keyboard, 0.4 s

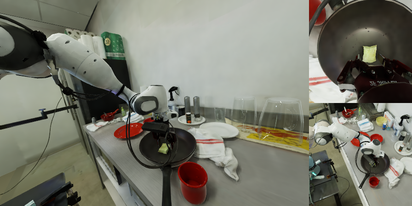R 13 364 489, 2 100 1, -84 1 54, 67. Camera 394, -3 22 98, 99 13 0

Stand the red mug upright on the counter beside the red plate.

> d13 r67 s33 x1
